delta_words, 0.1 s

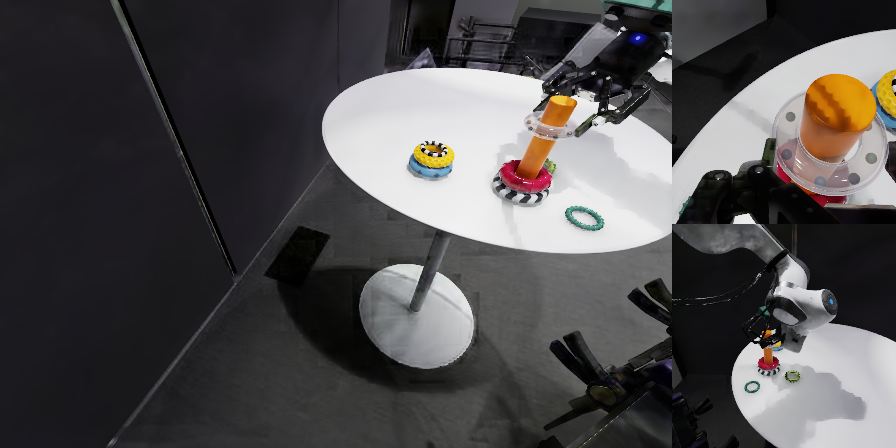R 392 255 498, -68 65 -33, -43 1 90, 79. Camera 403, 0 72 69, 100 0 0

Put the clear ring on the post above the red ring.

R down 41 tipaway 1 tipleft 1 close 40
